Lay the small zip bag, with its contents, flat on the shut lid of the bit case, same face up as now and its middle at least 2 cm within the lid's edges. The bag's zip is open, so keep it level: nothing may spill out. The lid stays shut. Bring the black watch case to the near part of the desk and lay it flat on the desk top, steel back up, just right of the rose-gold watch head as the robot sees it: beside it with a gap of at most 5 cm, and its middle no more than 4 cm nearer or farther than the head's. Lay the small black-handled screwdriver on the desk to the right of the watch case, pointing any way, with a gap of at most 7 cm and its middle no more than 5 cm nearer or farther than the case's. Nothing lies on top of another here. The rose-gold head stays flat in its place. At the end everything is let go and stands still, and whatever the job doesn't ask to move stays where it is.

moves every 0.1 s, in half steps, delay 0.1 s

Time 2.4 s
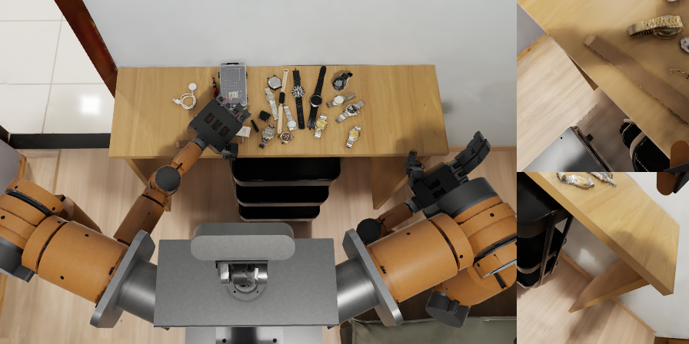C571 R633813372500564577400499501150e636803281 L474836399490599504502496600096e398803291

L502506507
L502516513
L500526517500498500500
L502532518
L500528511
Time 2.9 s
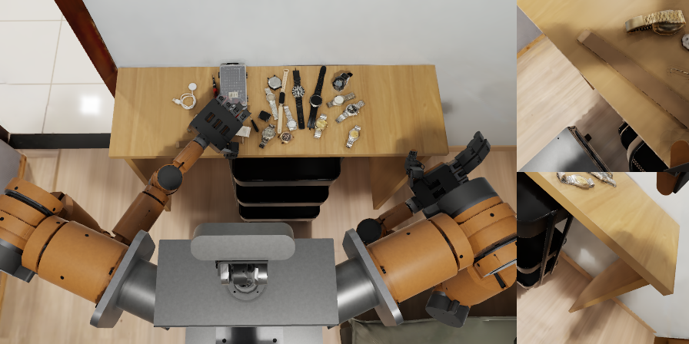C571 R633813372500564577400499501150e636803281 L475840401490599504501496600096e395804296

L499520504
L500510500
hold
hold
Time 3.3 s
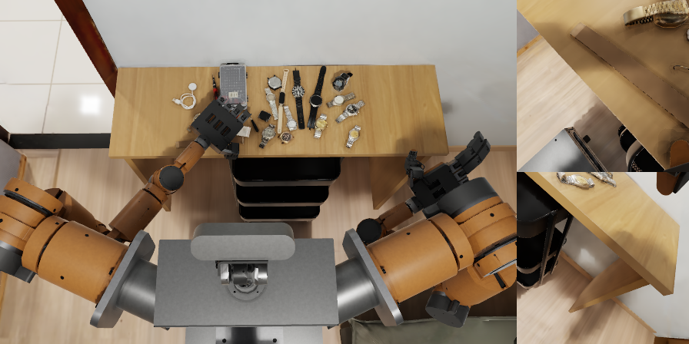C571 R633813372500564577400499501150e636803281 L475844402490599504501496600096e390806300

hold
L500502500
L500504500
L500504500
L500504500
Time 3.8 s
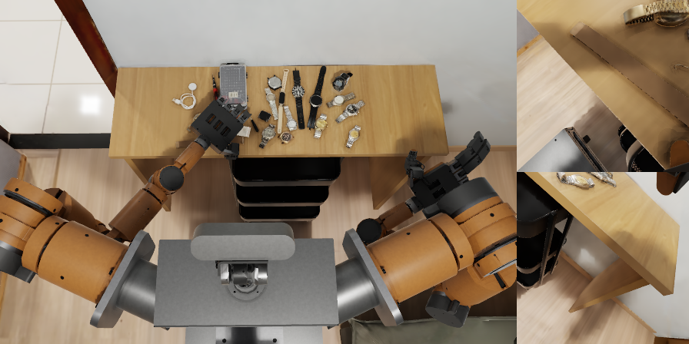C571 R633813372500564577400499501150e636803281 L475844402490599504501496600096e390806301

L500504500
L500504500
L500506500
L500500500
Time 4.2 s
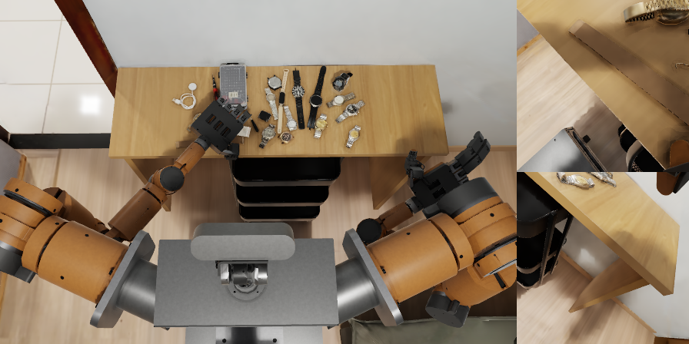C571 R633813372500564577400499501150e636803281 L475845402490599504501496600096e389806302

L500500500
L501500499
L501498499
hold
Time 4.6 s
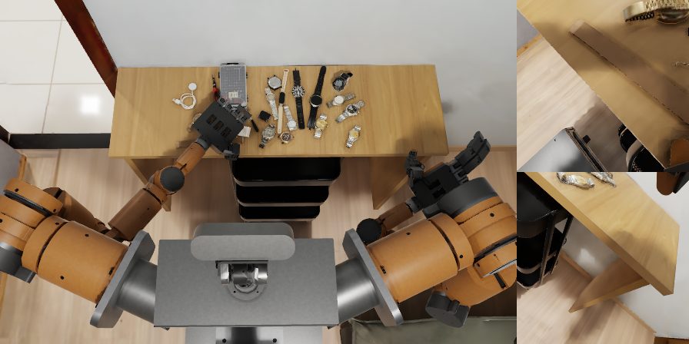C571 R633813372500564577400499501150e636803281 L475845402490599504501496600096e389806302

hold
hold
L503500500500500500491
L506498500500500500491
L510500498501500501492
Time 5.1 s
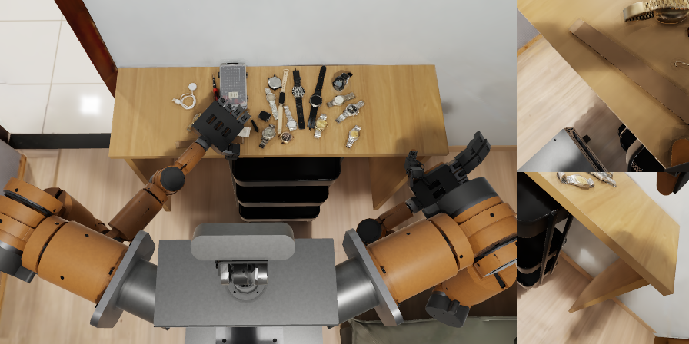C571 R633813372500564577400499501150e636803281 L475845402490599504501496600087e389806302

L511502497503500500492
L513502496504500499491
L511502497504500501493
L511502497504502501492
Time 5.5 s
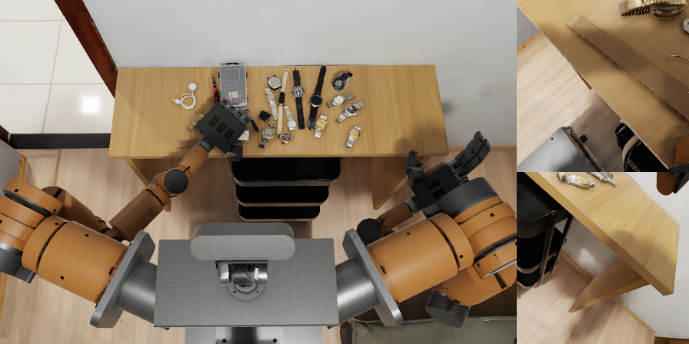C571 R633813372500564577400499501150e636803281 L478845402490599506501494600070e389806303

L513500496506502500493
L510502498506500500495
L510502498
L504500499
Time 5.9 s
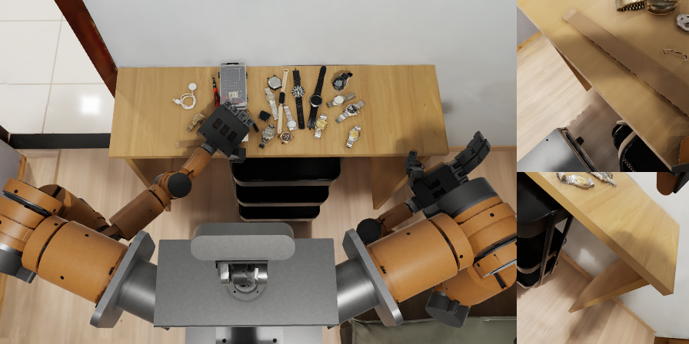C571 R633813372500564577400499501150e636803281 L480845401490599510501490600058e387806306

Le493500507
L500500506e492500514
L502500510
L502500507
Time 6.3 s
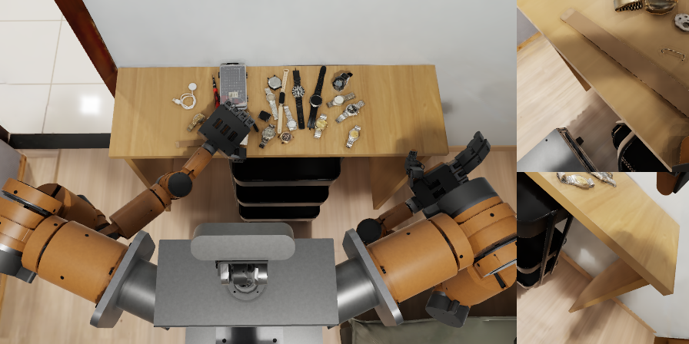C571 R633813372500564577400499501150e636803281 L480845402490599510501490600057e387805308

hold
hold
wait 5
L496502496503500500494
L493506493506498500494
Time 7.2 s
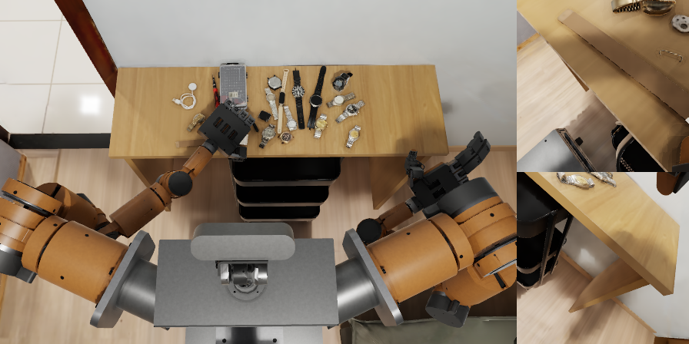C571 R633813372500564577400499501150e636803281 L480845402490599510501490599055e387805308

L494506494504498501490
L500502497501500501491
hold
hold
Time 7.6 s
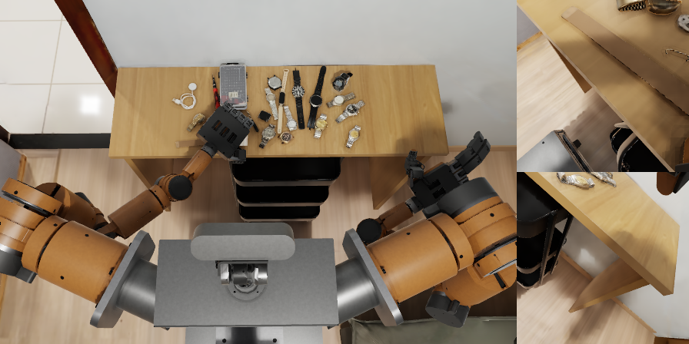C571 R633813372500564577400499501150e636803281 L479846401490599512500488599041e384806309

L500492500497500489500
L500484500495500476500
L497476503500500486500
L496470504
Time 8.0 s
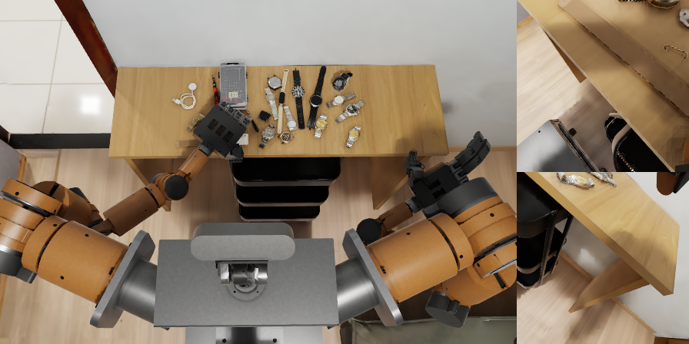C571 R633813372500564577400499501150e636803281 L480844401500599510499490599042e381806311

L496454521
L492440540
L492452534
L496470524
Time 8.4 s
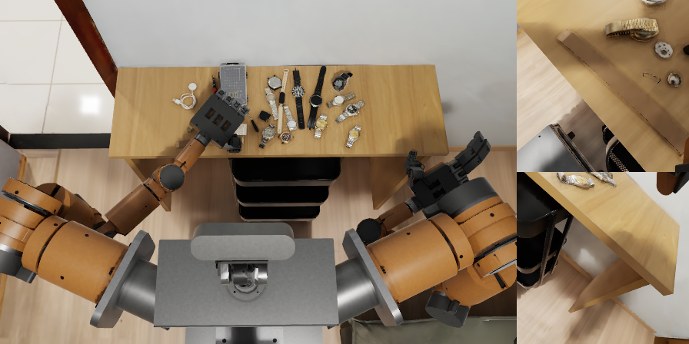C571 R633813372500564577400499501150e636803281 L478834406500599511499489599042e385806308

L499486513
L500496503
hold
hold
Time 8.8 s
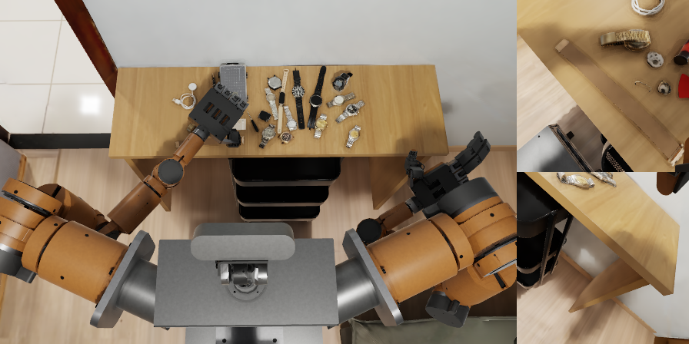C571 R633813372500564577400499501150e636803281 L478831409500599511499489599042e387805308

L497500511
L496500524
L492500551
L490500574
L489496589
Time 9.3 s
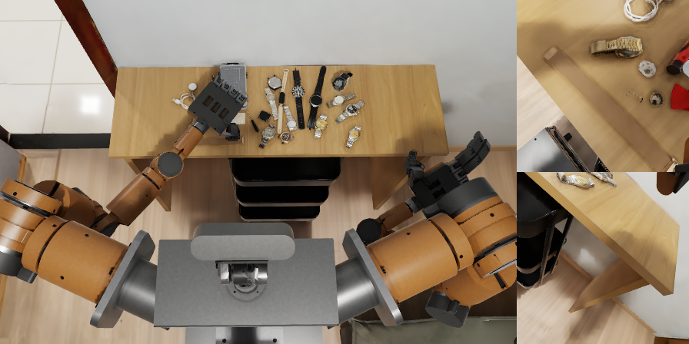C571 R633813372500564577400499501150e636803281 L477832416501599510499490599042e385804317

L486496598
L486496592
L486496587
L491502564
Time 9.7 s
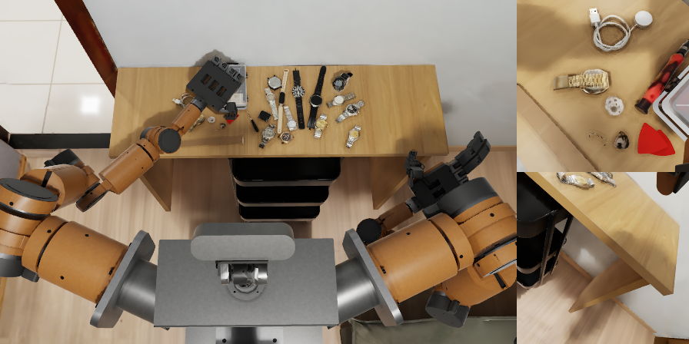C571 R633813372500564577400499501150e636803281 L475832435501600510499490600042e380795338

L494508544
L496514524
L496514516
L499506507501500501509
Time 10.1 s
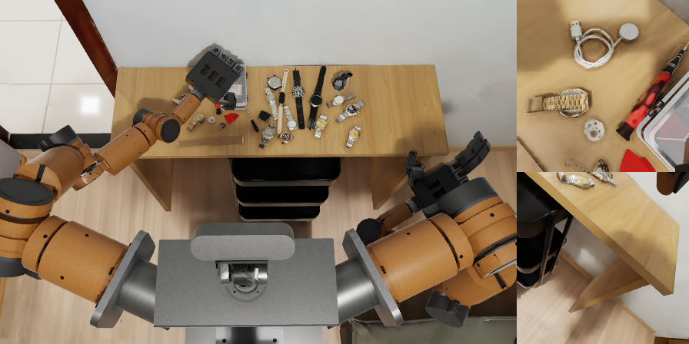C571 R633813372500564577400499501150e636803281 L474834443501599510499490599042e378786349

L500498503501500501509
L500496500500500500514
L500496500500500500511
L500488500499500499506
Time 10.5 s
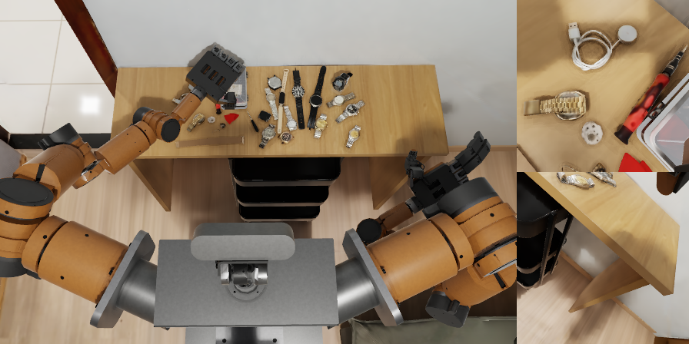C571 R633813372500564577400499501150e636803281 L474834444500599511499489599060e378786350

L500482500
L499480501
L499480501
L500488500
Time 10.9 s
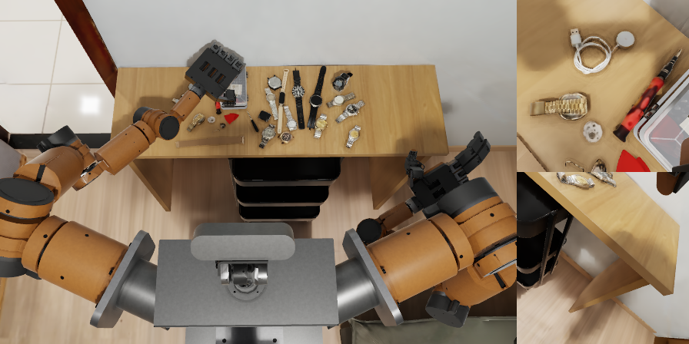C571 R633813372500564577400499501150e636803281 L474830444500599511499489599064e378787349

hold
hold
hold
R487502510497494497500 L493490496499502501500
R476504519494488494500 L484482490
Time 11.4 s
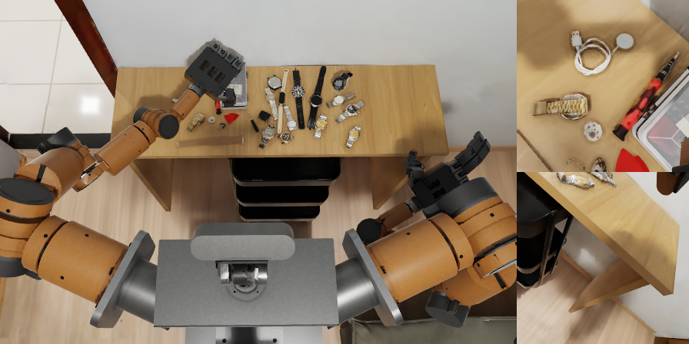C571 R632813372499564577400499500150e636803281 L473829444500599511499489599064e378788348

R450506540488474486487 L463466478499506499500
R427508561484464479487 L447452466496512499500e489560428
R414508572481456476488e529498528 L426454453494512500500
R402510578480452475489e537494536 L410458444494510497500
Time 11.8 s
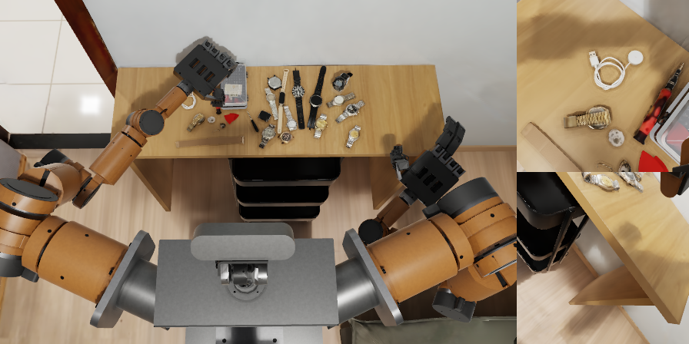C571 R622815380493571570402508482137e639803284 L467821439499600510506490599064e375796339

R402510578480452475488 L397470442494514500500e412522468
R402510581480450475489 L399478438494522503500
R402510581478450473488 L399486438494522503500
R402508581478450473488 L400490437494520503500
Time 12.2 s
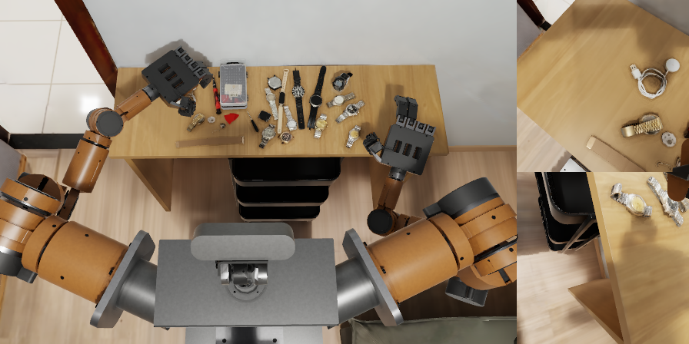C571 R598818400485585550422521441109e649801297 L444813424502600504520496598064e358801329

R402508581478450473487 L410496441494516503500e413490469
R402508581478448473488 L420498450496512501500e434492464
R399508578478446473486 L446500467497508500500
R401508577478446471487 L467502479499506501500
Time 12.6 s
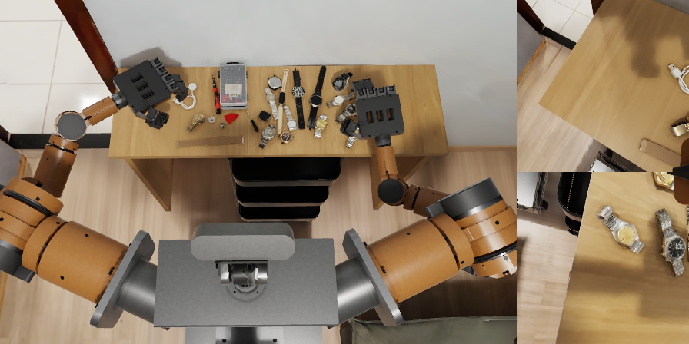C571 R575822417488596527457520412084e655796315 L427812413501600500531500595064e340799324

R401510574478448471489 L486500492
R399508572481452471489 L496500499
R397510570497468466500
R389512568511482463500
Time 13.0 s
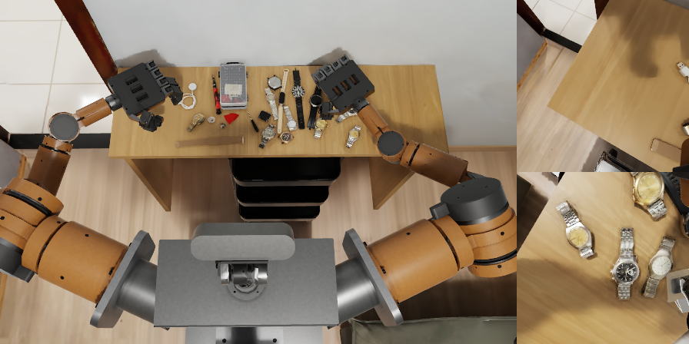C571 R554826432505599511495511401066e648789339 L424812411500600500533500594064e337798323

R381520557511484460500
R379522553512482459500
R386522543513482460500
R396522536514484463500
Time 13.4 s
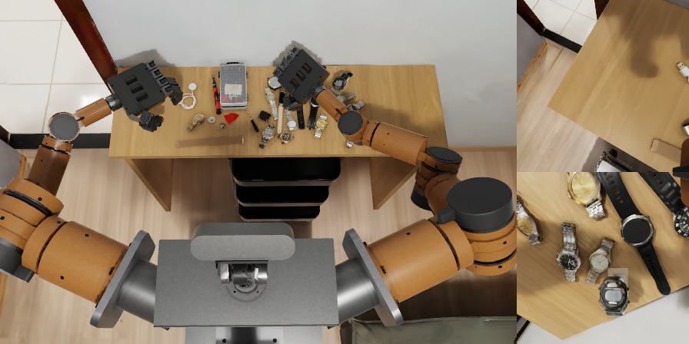C571 R530831444534592522513518403066e622783355 L424812411500600500533500594064e336798323

R427516524508490474500
R458506515505494483500
R480502506503498491500
R494498503
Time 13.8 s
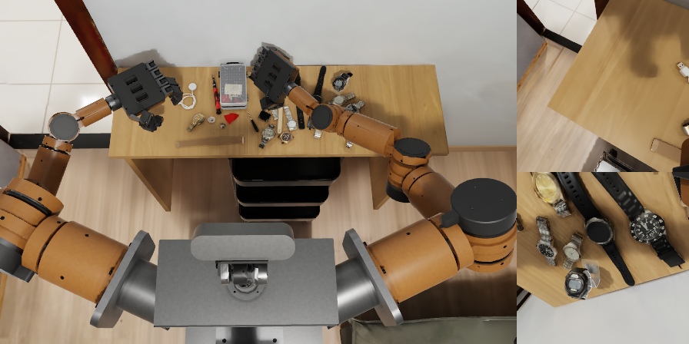C571 R517834449547583529523520405066e602777357 L424812411500600500533500594064e336798323

hold
hold
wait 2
R499506510500498503500
R499512521
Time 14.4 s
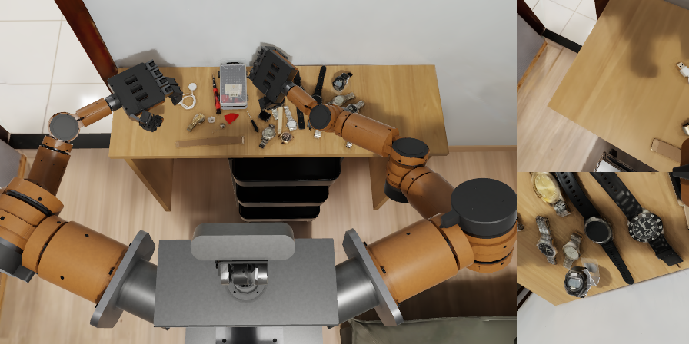C571 R516834449548583529523520405066e601777357 L424812411500600500533500594064e336798323

R505518535503496497500
R501524540503494497500
R506526534504496496500e443458504
R508524527504498496500e443478490
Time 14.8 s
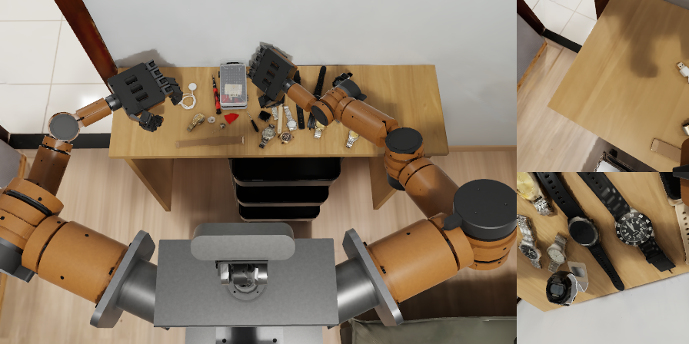C571 R515839453544585529524519405066e595770360 L424812411500600500533500594064e336798323

R505518515504498496500e457494484
R501512504504498496500
R501506501
hold
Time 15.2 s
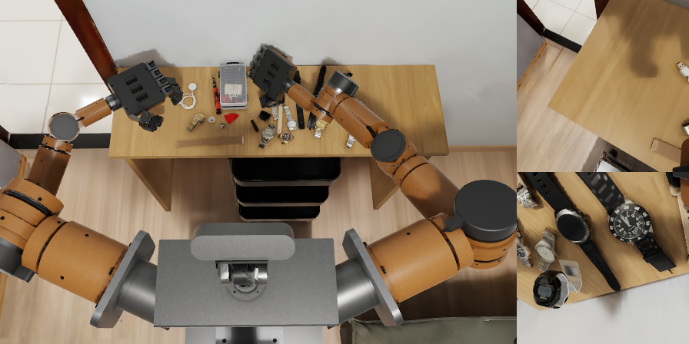C571 R516843456545584531526521406066e587768358 L424812411500600500533500594064e336798323

hold
hold
R497502500500500500494
R493504502500500500494
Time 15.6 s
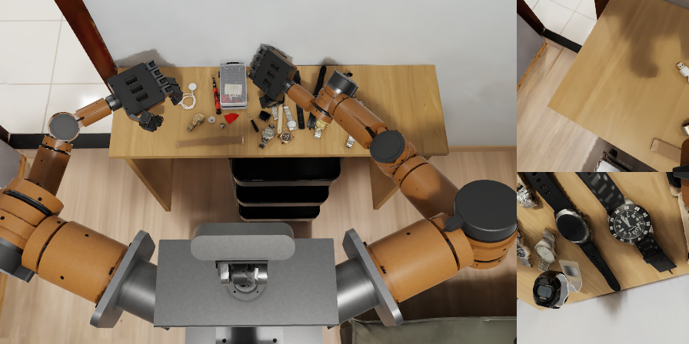C571 R515843456545584531525521406063e586768357 L424812411500600500533500594064e336798323

R493504502501500499493
R496504501503498497494
R497504500501498499484
R501502501500500497485
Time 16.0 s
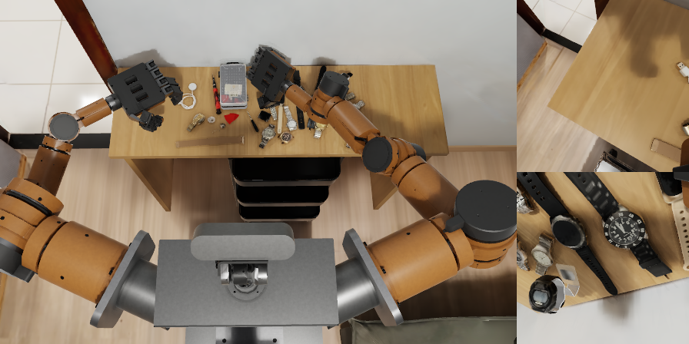C571 R514844456545584530525521405053e582769355 L424812411500600500533500594064e336798323

hold
hold
R500488500
R501476499
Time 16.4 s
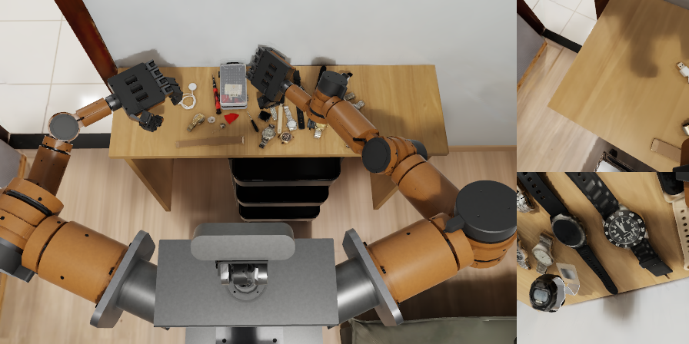C571 R514845456546584530526520406039e582769355 L424812411500600500533500594064e336798323

R505464474
R513452457497502506500
R518448459497502506500e609576491
R525442468499502507500e593576479
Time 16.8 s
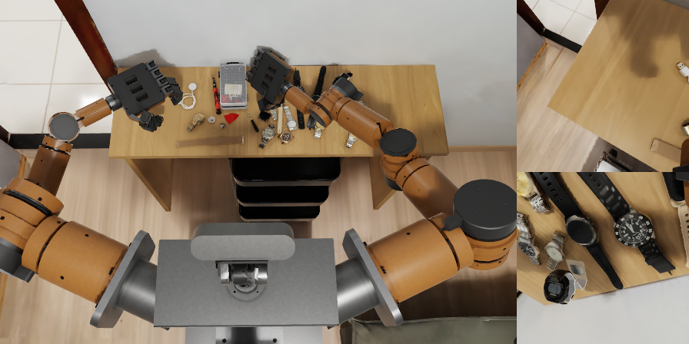C571 R514841452548582532527520406039e594771359 L424812411500600500533500594064e336798323

R529450484499502507500e569558480
R527464495499504504500e545538485
R514484500497504506500e520516494
R499500496
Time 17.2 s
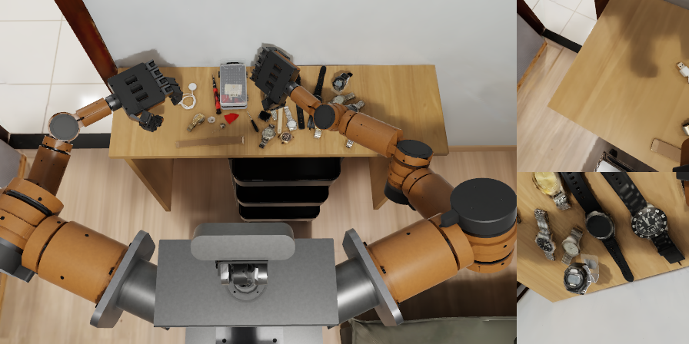C571 R518834449546583531526521406039e603779357 L424812411500600500533500594064e336798323

hold
hold
hold
R505502486500498500500
R512502473
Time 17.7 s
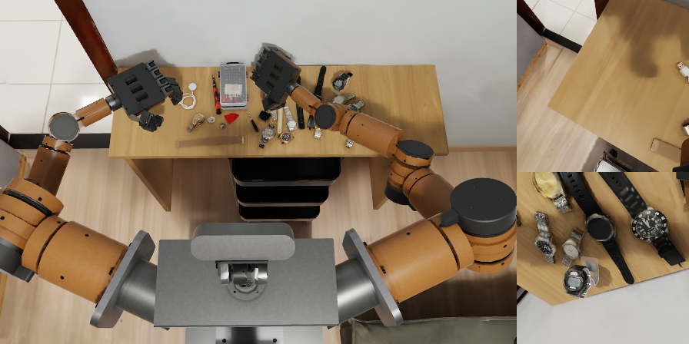C571 R518834448546583531526521406039e606780356 L424812411500600500533500594064e336798323

R527506443499496501500
R541506417497492500500
R551510402497492500500
R555510394499492501500
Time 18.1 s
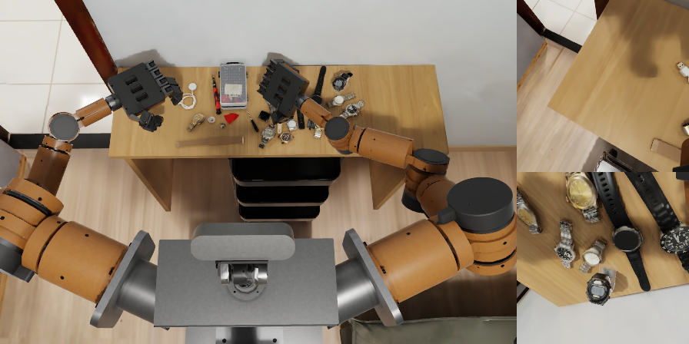C571 R525834435545583533529521407039e619786352 L424812411500600500533500594064e336798323

R556508393499492501500
R556508393499492499500
R551512402499492499500
R545514410499492501500
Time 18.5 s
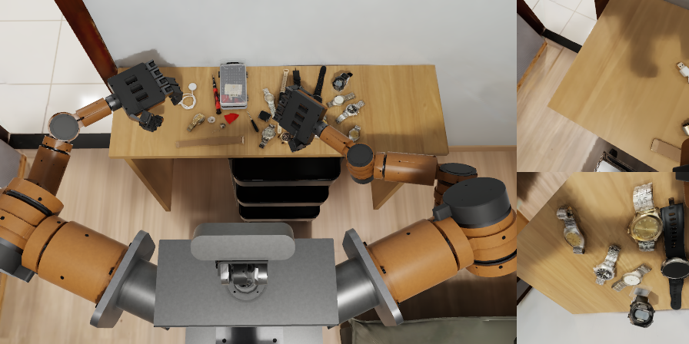C571 R537835413543583536535521409039e638790344 L424812411500600500533500594064e336798323

R532526441
R518538470
R507534487
R501528496
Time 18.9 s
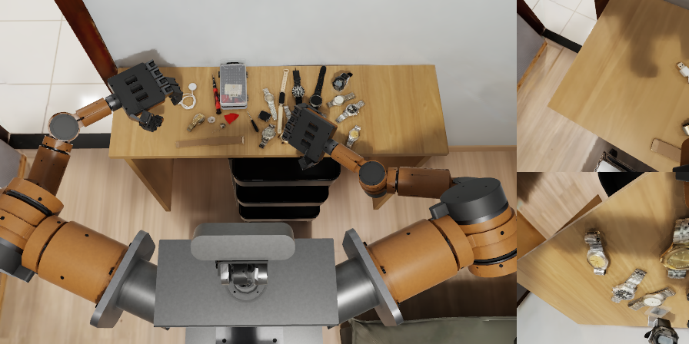C571 R542841402541584536537521410039e646792336 L424812411500600500533500594064e336798323

R499514499500498500514
R500502500501498499514
R500496500500500500517
R499494499500500500512
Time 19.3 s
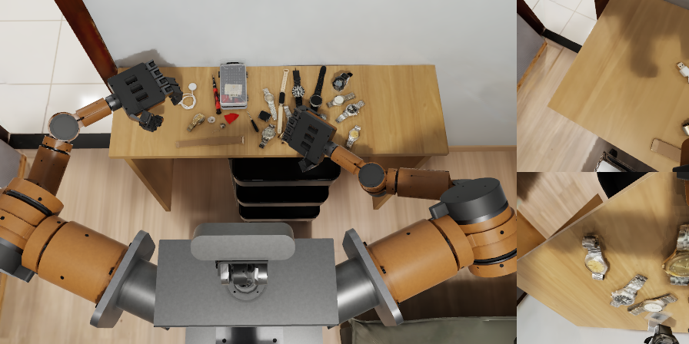C571 R542844402541583537538521410056e646793335 L424812411500600500533500594064e336798323

R499488499500500500506
R499484499
R499490499
hold
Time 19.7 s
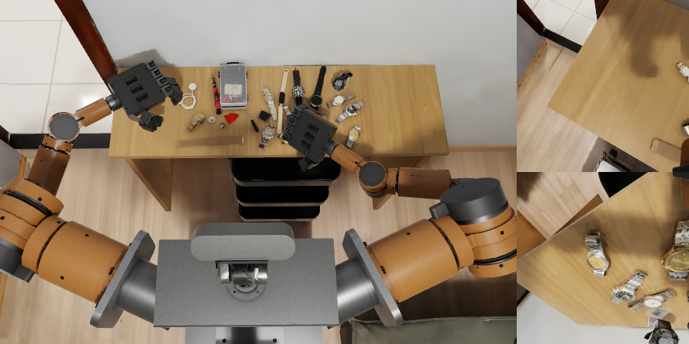C571 R542841402541583537538521410067e646792336 L424812411500600500533500594064e336798323

hold
hold
R497486500
R494472500
R475474503496512510500
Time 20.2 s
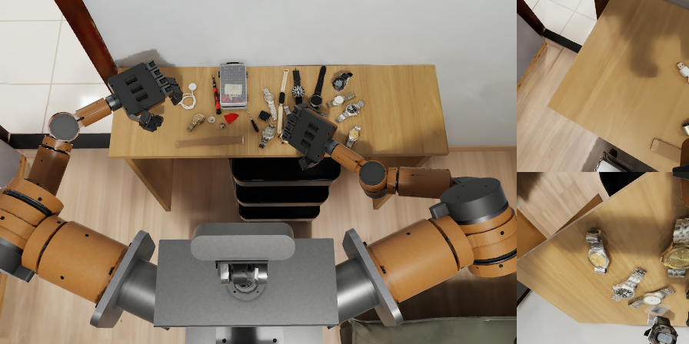C571 R542839402541583537538521410067e645792336 L424812411500600500533500594064e336798323

R458482506490526521500
R428488511488538533495
R405492514485548541495
R387494513486544529500
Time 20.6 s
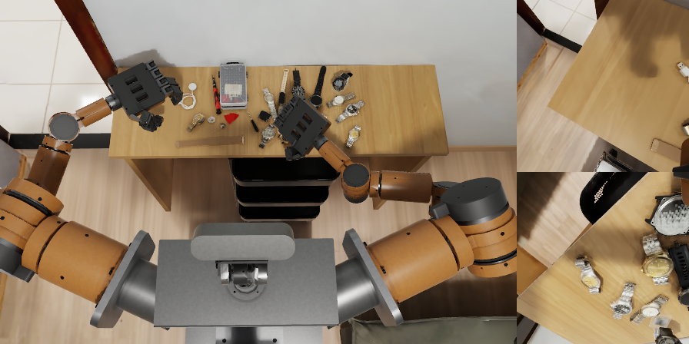C571 R533836404534591524517520403063e634797335 L424812411500600500533500594064e336798323

R377496515489538512500
R377494515493524490500
R383494515494512472500e321416524
R415492510495506479500e375410540
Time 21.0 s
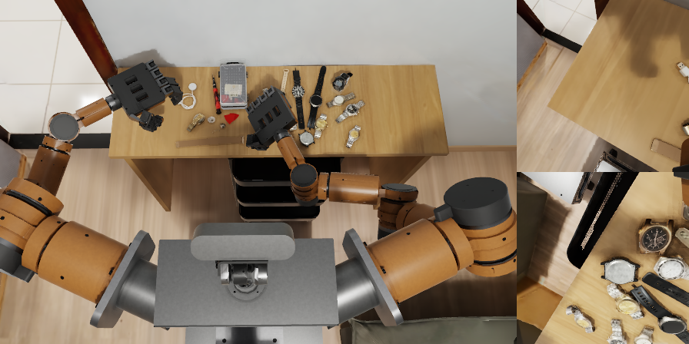C571 R507836408534594506486511402062e595793334 L424812411500600500533500594064e336798323

R449484512501504487500
R479492507501502493500
R493490504
hold
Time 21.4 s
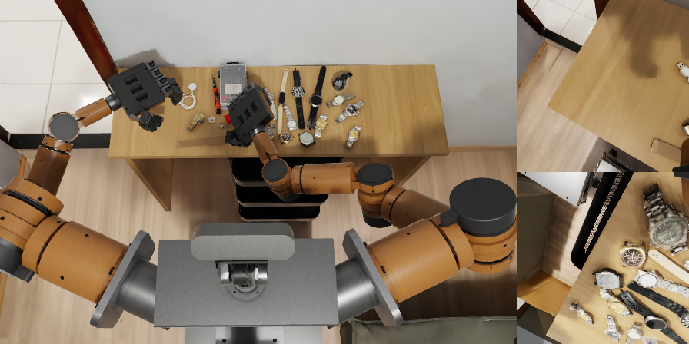C571 R498835410542591504484511402062e578780340 L424812411500600500533500594064e336798323

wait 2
R500508506500500500494
R499516513500498500494
R499526524500498500488
R501536531500500500489
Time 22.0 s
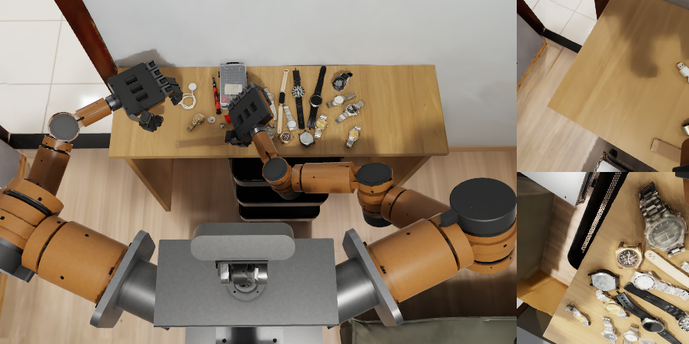C571 R497838412541591504485511402050e577780340 L424812411500600500533500594064e336798323

R502530521
R502522510
R500518503
R500512500
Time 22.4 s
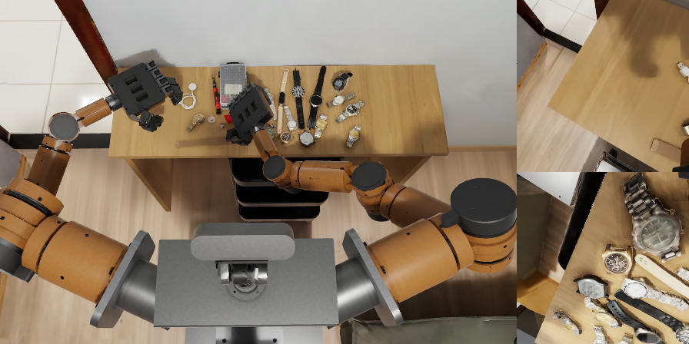C571 R497844415541591504485511402045e575778339 L424812411500600500533500594064e336798323

R494506497501498501500
R487502496501496504500
R486504495500492508500
R486504495503488511500
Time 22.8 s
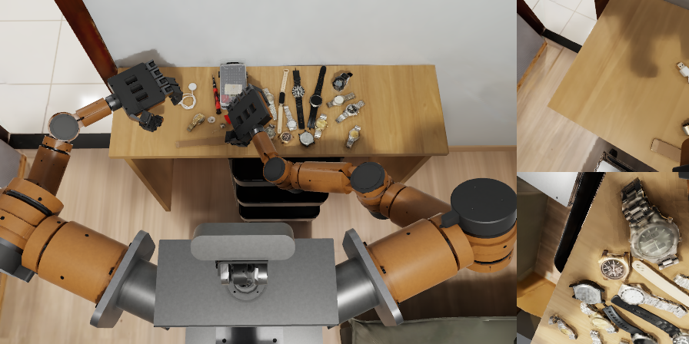C571 R495845414538592505487511401045e575778340 L424812411500600500533500594064e336798323

R489504495503484514500
R491504492502482518500
R496504493502478521494
R497506492503472523494
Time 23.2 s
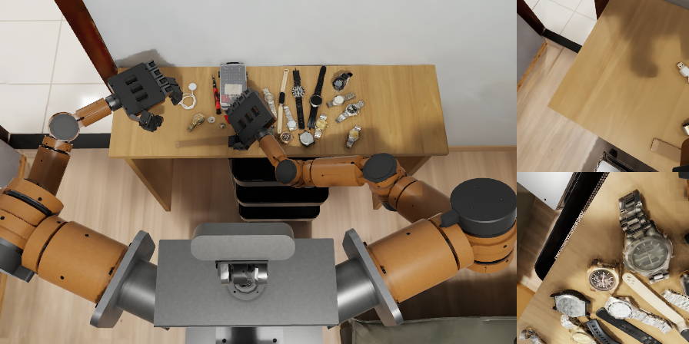C571 R492846412524596511499512401042e585779347 L424812411500600500533500594064e336798323

R501508493502468527500
R501508493500466528500
R504506496496462530500
R503506494492458531500
